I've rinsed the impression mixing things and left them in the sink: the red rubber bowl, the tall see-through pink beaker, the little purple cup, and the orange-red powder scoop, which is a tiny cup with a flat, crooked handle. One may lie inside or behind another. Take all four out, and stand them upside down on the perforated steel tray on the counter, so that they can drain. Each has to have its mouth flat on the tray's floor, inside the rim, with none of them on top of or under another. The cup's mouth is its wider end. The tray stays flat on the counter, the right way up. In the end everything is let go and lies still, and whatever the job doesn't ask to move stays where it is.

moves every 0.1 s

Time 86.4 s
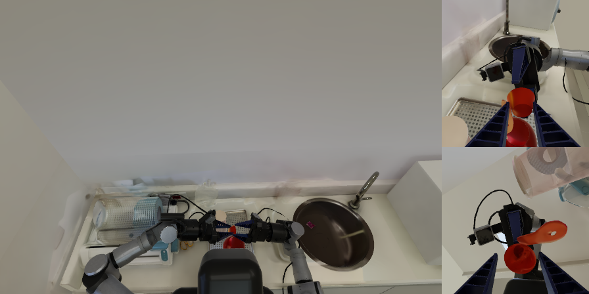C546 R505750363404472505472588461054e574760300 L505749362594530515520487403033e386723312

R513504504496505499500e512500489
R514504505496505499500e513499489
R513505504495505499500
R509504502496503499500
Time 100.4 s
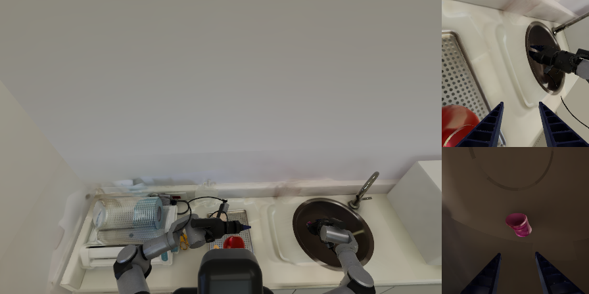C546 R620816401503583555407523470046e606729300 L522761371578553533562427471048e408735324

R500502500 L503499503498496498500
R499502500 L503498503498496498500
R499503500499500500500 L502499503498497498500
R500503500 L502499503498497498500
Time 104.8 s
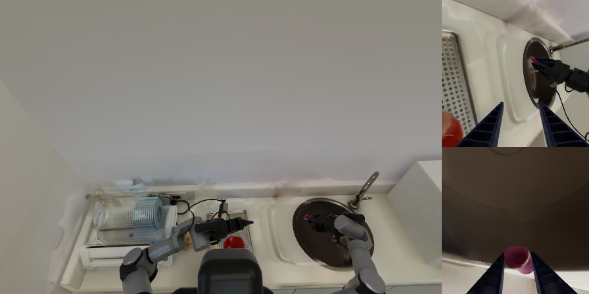C546 R609796396476583551420513441035e610722297 L525759375577549541559420486048e412740323

R464471488503486505500
R468481490503489504500
R468486489502490504500
R480489494502494503500
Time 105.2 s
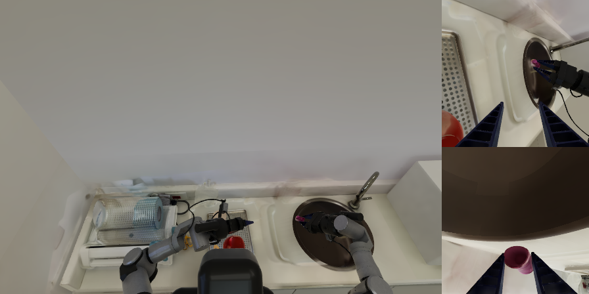C546 R595789392463579548430511429035e612721292 L525759375577549541559420486048e412740323

R479494493502494503500
R471495490502491503500
R466494489502490504500
R477496493501493503500
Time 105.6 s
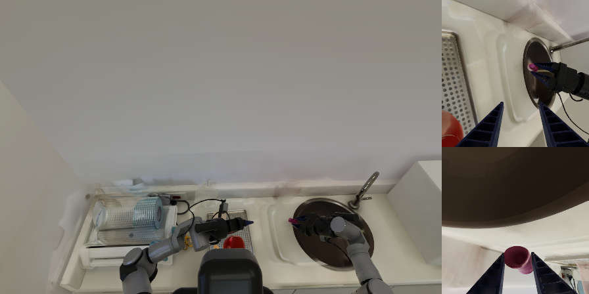C546 R584787388454577545438509422035e613722290 L525759375577549541559420486048e412740323

R477498493501493503500
R469497491502491503500
R464497489502490504500
R476497493502493503500
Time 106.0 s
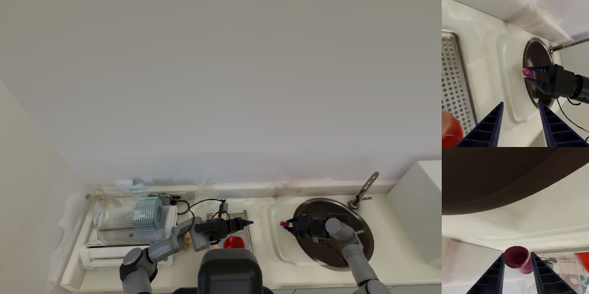C546 R572787384446574541448508415035e612724290 L525759375577549541559420487048e412740323

R477496494502494503500
R470494492502492504500
R465494490502490504500
R477495494502493503500
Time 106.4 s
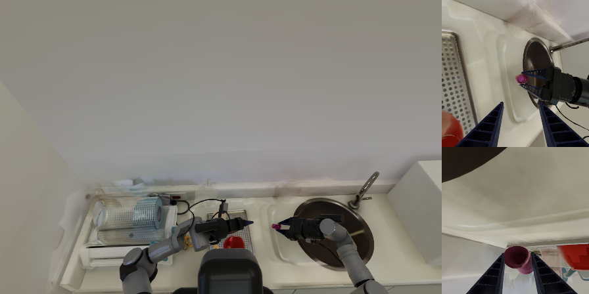C546 R561785380438570536457508410035e611726291 L525759375577549541559420487048e412740323

R477491495502493503500
R471487494502491504500
R465484493502490504500
R477490495502493503500
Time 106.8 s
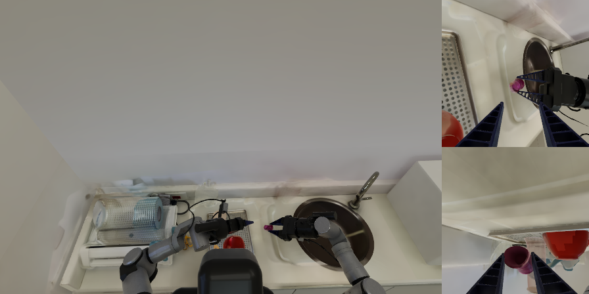C546 R550781378431566529468508406035e610728293 L525759375577549541559420487048e412740323

R472480494503490504500e494507509
R462469492503486506500
R466465497503488505500
R477473498503491504500
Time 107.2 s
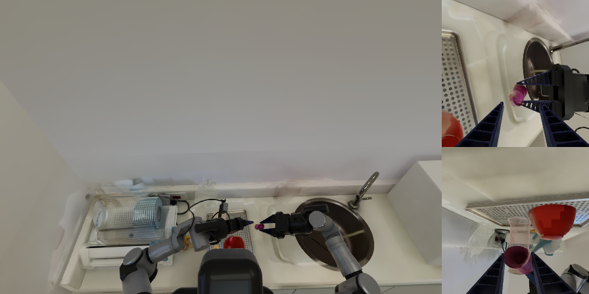C546 R537770375423561519483509402035e607729298 L525759375577549541559420487048e412740323

R488486499502496502500
R497495501
R500498501
hold
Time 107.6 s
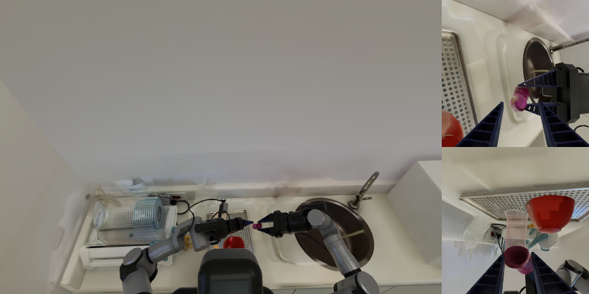C546 R535768374422559518485510402035e607729299 L525759375577549541559420487048e412741323

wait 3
L502502500502498500500
L505504500503495500500
L510507497503495500500
L512509497504496499500
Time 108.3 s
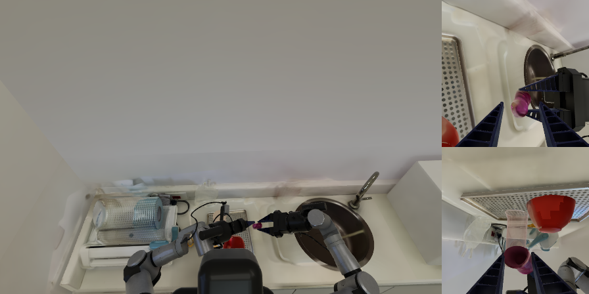C546 R535768375422559518485510402035e607729299 L528761376573547549559421487048e416745321

L507507497
L507507497501498500500
L510506499502497500500
L513510497502497499500
